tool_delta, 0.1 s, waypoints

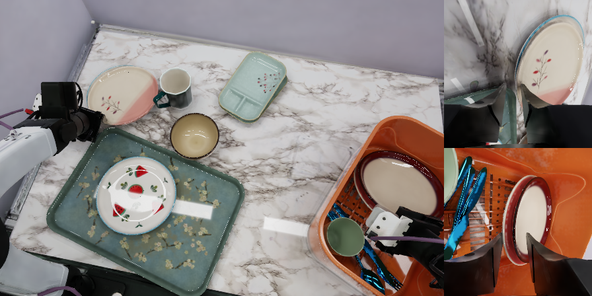R 375 634 82, -20 71 67, 37 -58 73, 41. L -348 712 350, -20 82 54, 36 -45 82, 27. Camera 751, -1 93 36, 100 1 0

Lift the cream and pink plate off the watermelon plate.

R498473494509499507499 L516509491487505495510
